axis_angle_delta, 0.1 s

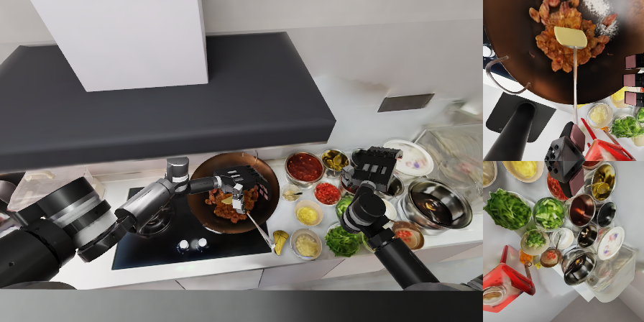R 625 -500 379, 77 12 -63, 13 -99 -3, 117, tips -37 85 167, 69 210 227, 65 238 202, 65 257 170. L 553 -25 303, -58 -75 -32, -71 26 66, 106, tips -31 -93 163, 29 -207 205, 22 -231 180, 21 -249 148. Base. Camera 112 -1 1152, 62 0 -79, 0 -100 0

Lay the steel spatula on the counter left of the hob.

right position: 0.0 0.0 -0.4; rotation: 0.80 -0.43 -0.41 0.1; index: 0.0 0.0 0.0; middle: 0.0 0.0 0.0; ring: 0.0 0.0 0.0
left position: 0.0 0.0 -1.0; rotation: 0.18 -0.35 0.92 0.1; gripper: 10.6; thumb: 0.0 0.0 0.0; index: 0.0 0.0 0.0; middle: 0.0 0.0 0.0
base: 0.0 0.0 0.0
